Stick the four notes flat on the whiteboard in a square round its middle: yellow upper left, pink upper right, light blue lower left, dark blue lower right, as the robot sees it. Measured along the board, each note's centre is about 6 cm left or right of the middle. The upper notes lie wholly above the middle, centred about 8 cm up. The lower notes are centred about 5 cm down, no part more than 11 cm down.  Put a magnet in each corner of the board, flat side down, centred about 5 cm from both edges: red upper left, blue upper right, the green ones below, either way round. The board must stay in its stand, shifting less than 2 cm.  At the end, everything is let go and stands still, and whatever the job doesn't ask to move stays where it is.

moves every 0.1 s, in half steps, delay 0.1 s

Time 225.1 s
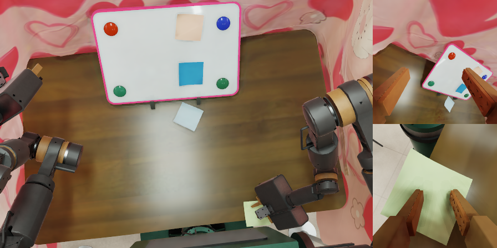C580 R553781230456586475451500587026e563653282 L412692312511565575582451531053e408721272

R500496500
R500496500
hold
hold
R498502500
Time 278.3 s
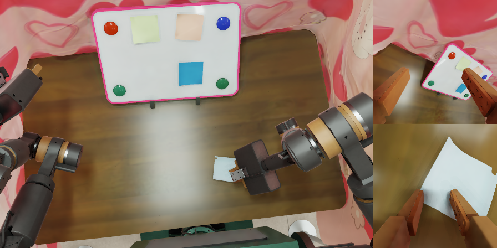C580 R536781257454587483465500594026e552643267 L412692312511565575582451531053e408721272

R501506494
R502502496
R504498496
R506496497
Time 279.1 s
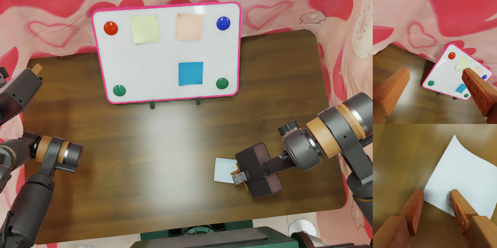C580 R538781255454587482463500593026e552644267 L412692312511565575582451531053e408721272

R501504494500498500500
R502500496
R506498497
R506498497
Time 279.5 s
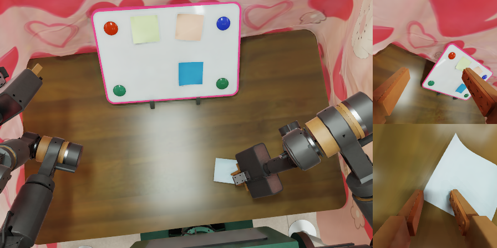C580 R538781254453587482463500593026e552644267 L412692312511565575582451531053e408721272

hold
hold
R498502500
R496504500
R500500500
R500500500
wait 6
R500490500
R500478500
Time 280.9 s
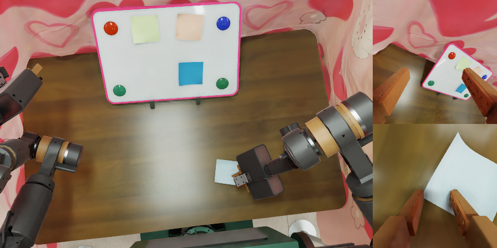C580 R539781254454587482463500593026e552644267 L412692312511565575582451531053e408721272

R500486502
hold
hold
hold
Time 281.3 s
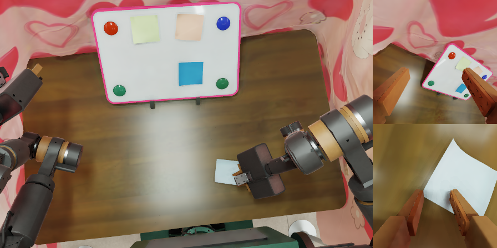C580 R539779254454587482463499593026e552642266 L412692312511565575582451531053e408721272

R498500502
R496500504
R496500504
R496500504
R495500506
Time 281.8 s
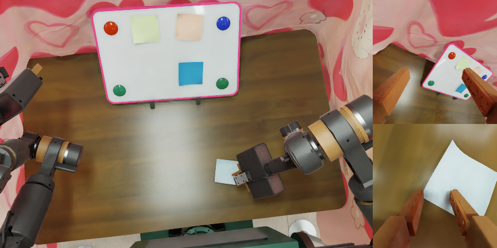C580 R538779254454587482463500593026e552642266 L412692312511565575582451531053e408721272

R495500506
R496500504
R496500504
R496500504
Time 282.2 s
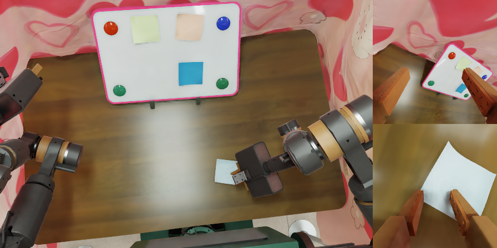C580 R537779255454587482463500593026e552642265 L412692312511565575582451531053e408721272

R496502504
R496502504
R495500506
R496500504
